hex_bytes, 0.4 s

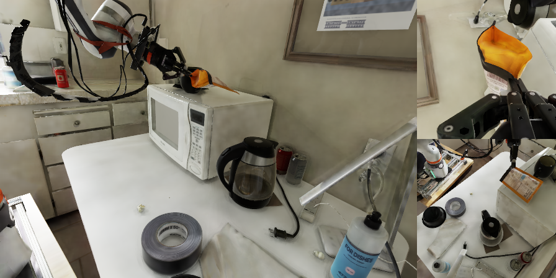R -65 74 777, 91 39 -14, -39 92 7, 4. Camera 483, 3 39 92, 100 -7 0

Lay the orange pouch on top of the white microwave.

6C893E8B67597FD7FFFFE
